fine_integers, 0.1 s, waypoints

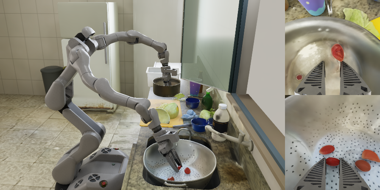R 675 -559 52, 50 -21 -84, -38 -93 0, 41. L 613 347 181, 17 -7 -98, -37 -93 0, 50. Camera 604 -1763 920, -10 93 -34, 99 11 0
67522,-55945,5172,28556,-5558,8466,4129,61279,34682,18057,30403,-5821,2843,5027

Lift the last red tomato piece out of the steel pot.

67529,-55871,5192,28525,-5714,8586,4178,61722,34904,18207,30274,-6268,3009,5162
